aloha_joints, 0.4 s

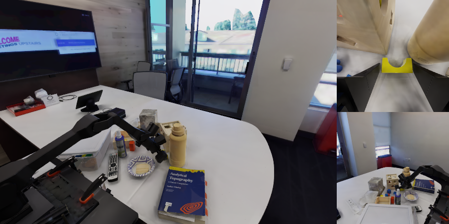R joints -11 165 114 -3 14 19, 590 -151 22, 50 -33 -80, -55 -83 0, 72. Camera -11 -532 648, 79 44 -43, 49 -87 -1
[-0.185, 2.888, 1.982, -0.056, 0.239, 0.325, 0.84]

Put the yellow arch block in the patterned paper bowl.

[-0.185, 2.887, 1.981, -0.058, 0.239, 0.324, 0.56]
